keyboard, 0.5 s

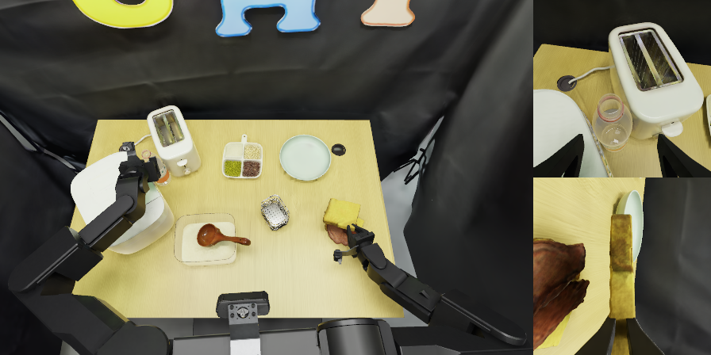R 281 1029 303, -32 35 88, -9 -94 34, 6. L -386 901 478, -11 58 81, 99 -3 15, 58. Camera 1149, 0 91 42, 100 0 0

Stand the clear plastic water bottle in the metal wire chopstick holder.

R> d1 x1 L> w1 z2
